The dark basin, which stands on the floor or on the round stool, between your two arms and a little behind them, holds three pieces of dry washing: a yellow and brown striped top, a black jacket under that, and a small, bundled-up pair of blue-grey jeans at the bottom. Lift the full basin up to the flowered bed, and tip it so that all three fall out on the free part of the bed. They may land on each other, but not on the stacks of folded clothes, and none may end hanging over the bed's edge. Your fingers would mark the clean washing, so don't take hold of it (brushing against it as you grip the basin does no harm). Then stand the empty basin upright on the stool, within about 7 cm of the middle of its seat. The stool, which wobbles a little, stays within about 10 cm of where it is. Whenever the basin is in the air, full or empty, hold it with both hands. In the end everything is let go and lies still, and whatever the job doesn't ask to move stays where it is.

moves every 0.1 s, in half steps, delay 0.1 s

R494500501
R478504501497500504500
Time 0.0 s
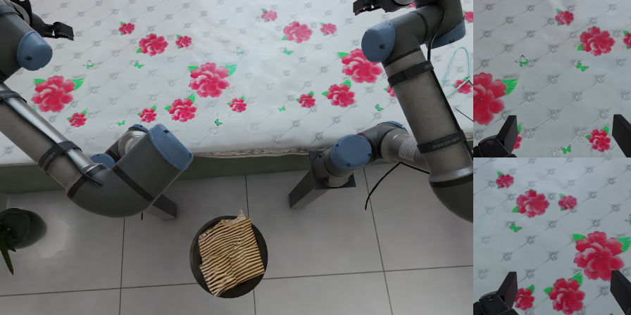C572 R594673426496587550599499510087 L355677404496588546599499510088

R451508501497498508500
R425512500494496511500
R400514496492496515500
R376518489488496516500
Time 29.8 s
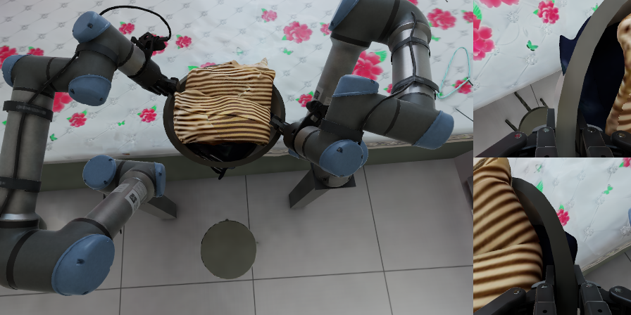C572 R521691339470576558576556466019 L447693362544590497587457476019

R492482529494498503490 L499486524494498499490
R492482529494498501490 L499488524
R492482527494498501490 L501486524494500499490
R492482529494498501490 L500486526494500499490
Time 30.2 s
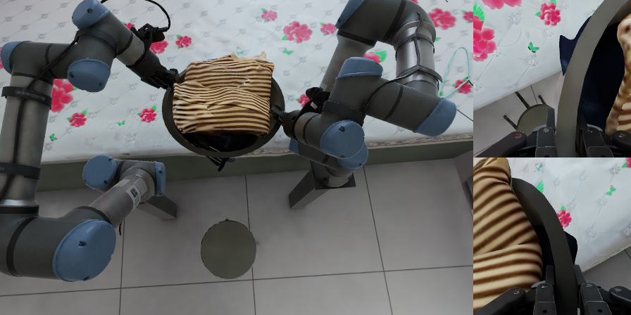C572 R521688345469578554576555465019 L446692367543590494587456478019

R492482527494498503490 L499486524494498499490
R492482529494498503490 L499490524494498497490
R492484529494498503490 L501490524494498497490
R492484531492498503490 L500490526492500499490
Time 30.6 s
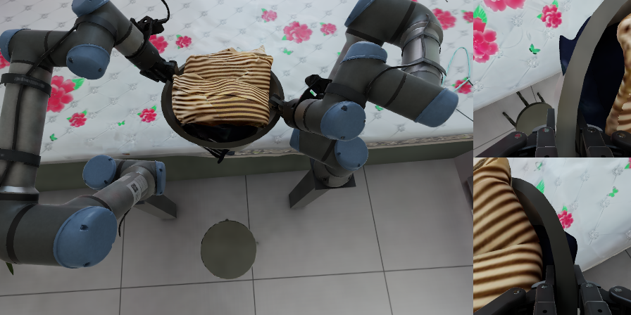C572 R520686350469580551576553463019 L446690371543590491587456481019

R494484529492498503490 L500490526492500499490
R492484529492498503490 L501492524492498499490
R493488521 L502494518
R493488523494498501490 L502494518494498499490
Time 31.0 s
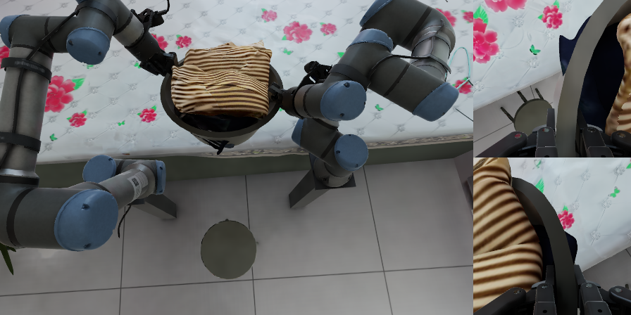C572 R520684355468582547576552461019 L445689376543589487588455483019

R493488525492498503490 L501494520492500499490
R493488533490498503490 L500494526490500499490
R494490527492500503490 L503496521492500499490
R494490527492500503490 L503496523492498499490
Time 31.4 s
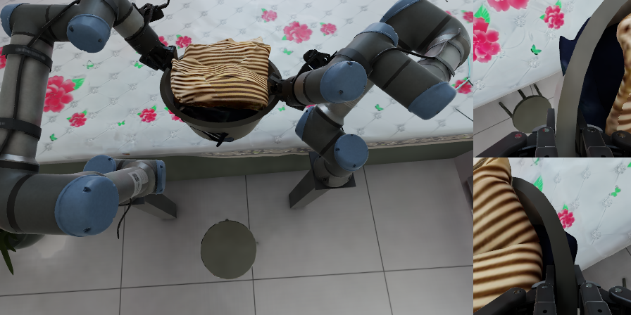C572 R519683360468585542577550459019 L444689380543589483588454486019

R494490527492500503490 L503496523490498499490
R492490531490498503490 L503496525488498498490
R493490521494498501490 L504498517492500497490
R493492521494498501490 L504498517492500497490
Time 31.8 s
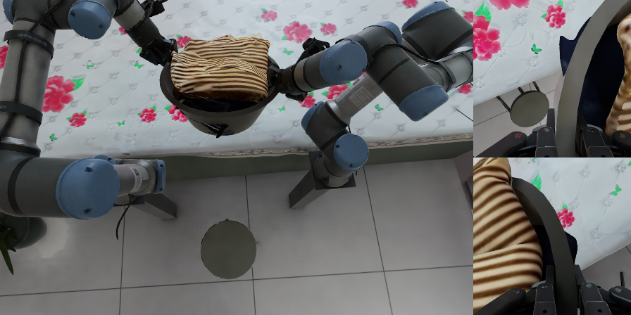C572 R519682365467587537577547457019 L444689384543587478588454490019

R493492523492500503490 L504498519492500497490
R493490533488500502490 L503498525488498498490
R493492521492500503490 L504498517492500499490
R495492522492500503490 L504500517490500499490
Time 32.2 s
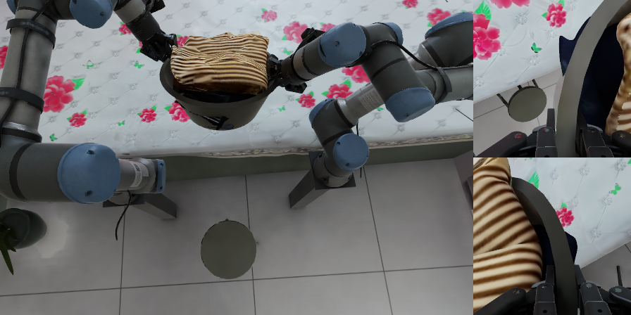C572 R519681370468589532577544455019 L444689388544586473588453492019

R493492523490500503490 L504500519490500499490
R493492533488500502490 L503502525488498498490
R493492525492498503490 L504500519490498499490
R493490523492500503490 L504502519490498499490
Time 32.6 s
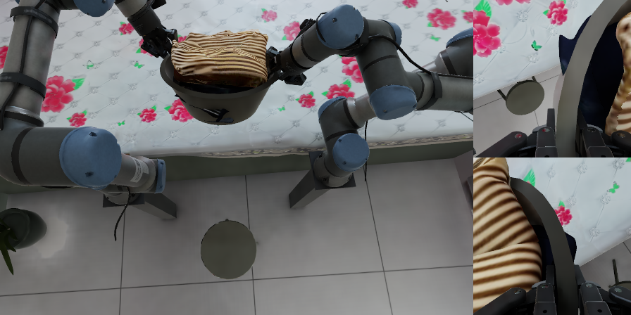C572 R519681374468591526577541452019 L444690392544584468588453496019

R493490525490500503490 L503502521488500498490
R494490531486500502490 L505504525486500498490
R494490527487500504490 L505502521488500498490
R494492527488500502490 L503502521488498498490
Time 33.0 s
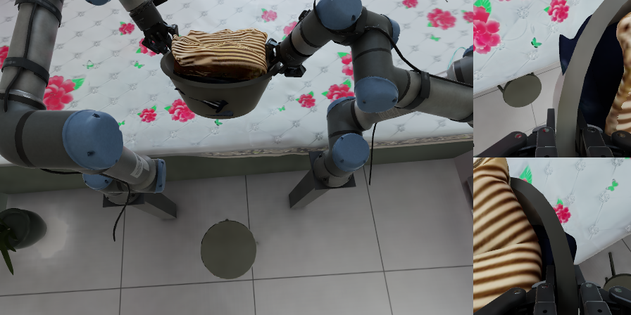C572 R519681379468593519578537449019 L443691396544581462588452499019

R492492529488500502490 L503502521486498498490
R491492533486500502490 L503504525484500498490
R494492531483500504490 L505506523484500498490
R493492523489500505490 L506504517488500498490
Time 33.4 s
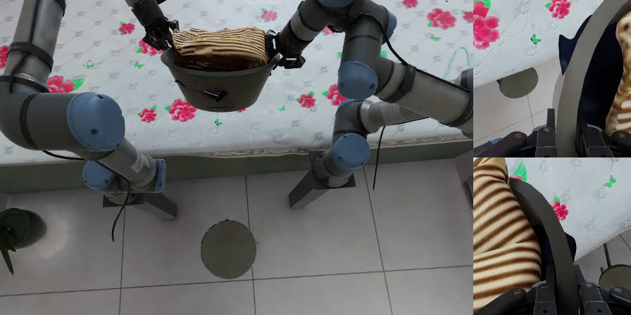C572 R518681384468594511578532446019 L443692400544578455588452504019

R493492523490500503490 L506504515488500498490
R493490525488500502490 L504504517486500500490
R493492533481500504490 L505506521482500500490
R494492531481500504490 L505506521482500500490
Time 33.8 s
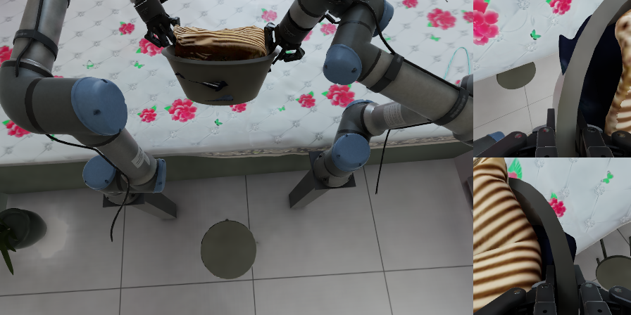C572 R518680389468595501577527442019 L443694404544573447588453509019

R494494529484500502490 L505506521482500498490
R494494529484500502490 L506506519482500498490
R494494531484500502490 L506506519480500499490
R494494531481500504490 L507506521480500499490
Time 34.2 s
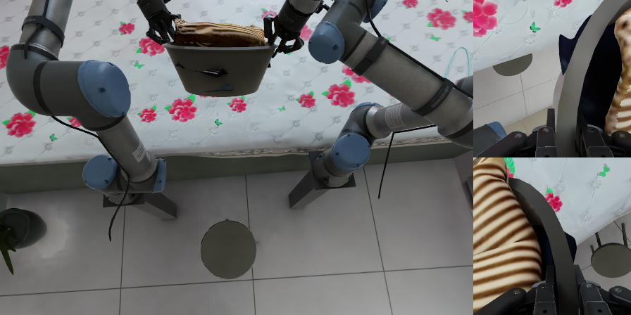C572 R518681394468594492577521440019 L443695407544567440588454513019

R494494531481500504490 L507506521480500499490
R495496524483500504490 L506504515484500498490
R495496525484500502490 L506504515484500498490
R495496525482500502490 L508504515480500499490
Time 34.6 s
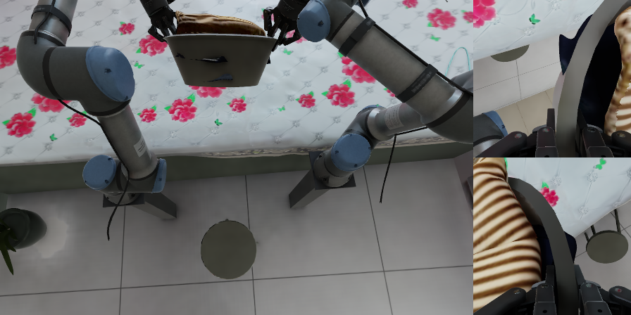C572 R518681399467593481577514438019 L443697411544560433588456518019

R496496532480500501490 L507506519478500499490
R494496529477500503490 L508506517478500499490
R493496519486500502490 L507504511486500500490
R493496521486502502490 L507504511484500500490
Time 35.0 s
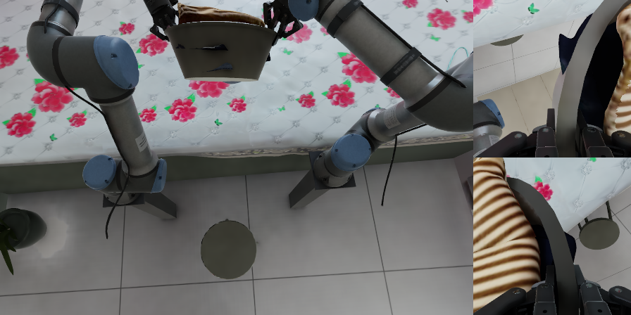C572 R518681405468590469577506436019 L443698414544550425588458523019

R495496524484502502490 L509502511482500500490
R496496532477502503490 L508504517476502499490
R496498528479500503490 L508504515478502499490
R494498527477502503490 L508504515478502499490
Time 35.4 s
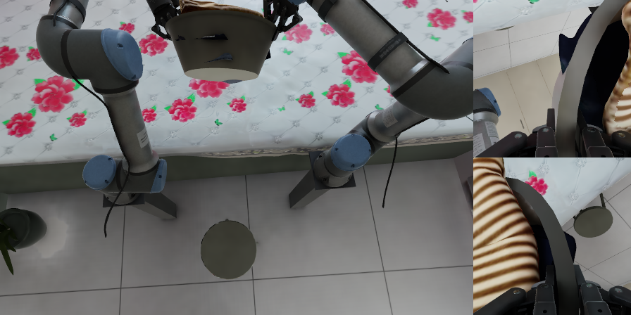C572 R519681409467586460576498435019 L444700417543541420588461527019

R494498529475502503490 L506504515476500501490
R494498531475502503490 L508504515474502500490
R495498525479502503490 L506504513478502501490
R495498525479502503490 L507502511478502501490
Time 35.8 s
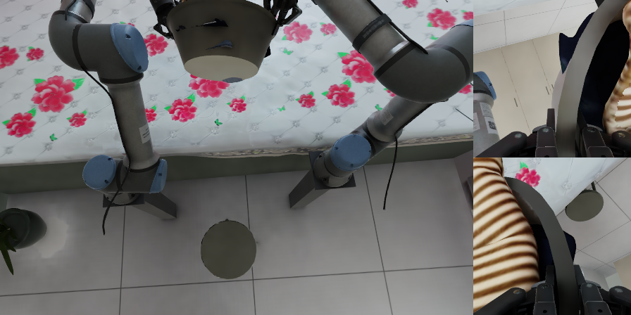C572 R519682414467579448575489435019 L444701420542529414589466532019

R494498527477502503490 L506502513478500501490
R496500532473502502490 L508502515474502500490
R495500524479502503490 L509502511480502499490
R495500522479502503490 L507500511480502499490
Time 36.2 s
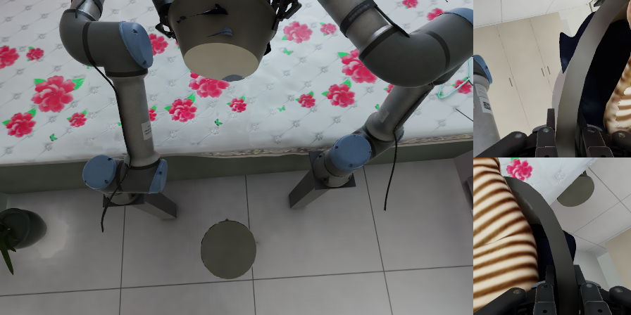C572 R519682419466570437575480437019 L444702423541517410589471535019

R495500524479502503490 L507500509480500501490
R496502526477502503490 L506500513476502501490
R495502524479502503490 L507498511478502501490
R494500513488502502490 L507498507486502500490
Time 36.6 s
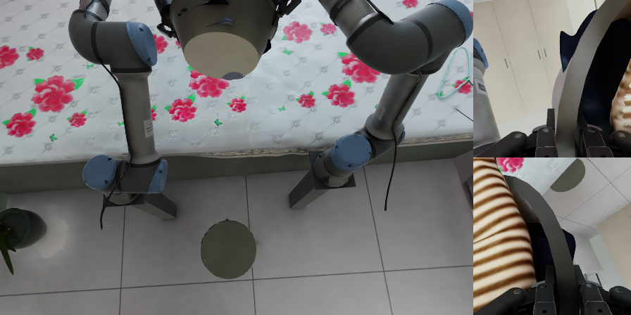C572 R519683423465561429574472439019 L444703425540505408589476538019

R494500513490502503490 L507498505488500502490
R496500514488502502490 L507496505488500502490
R496500518484502502490 L507496507484500502490
R496500516486502502490 L507498507486502500490
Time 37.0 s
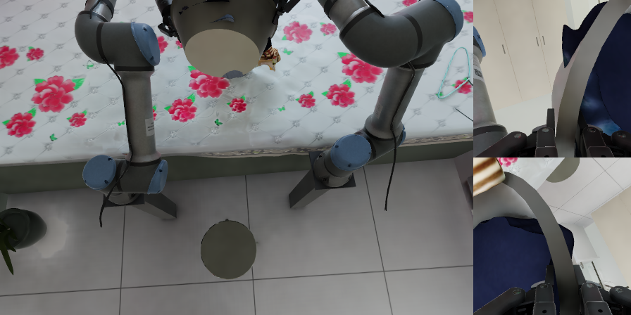C572 R519683426464555425574468441020 L444703427539497408590480539019

R496500514488502500490 L507498505486502500490
R496502514490502503490 L507498505488502500490
R494500511490502501490 L506496503490500501490
R495500509492502503490 L505496505490500501490
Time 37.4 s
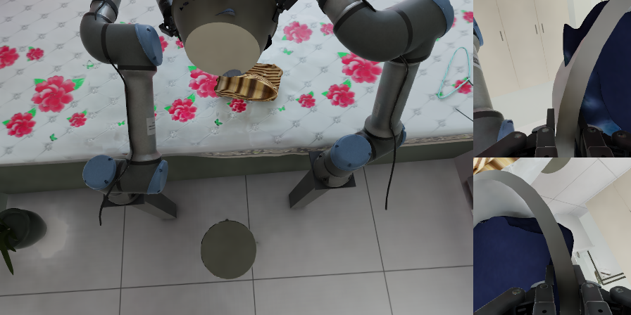C572 R520683428463549421574463443020 L445703428538490408590483540020

R495500509492502501490 L506496503492500501490
R495500509492502503490 L505496505492500501490
R495500507492502501490 L506496503492500501490
R495500507494502501490 L506496503492500501490
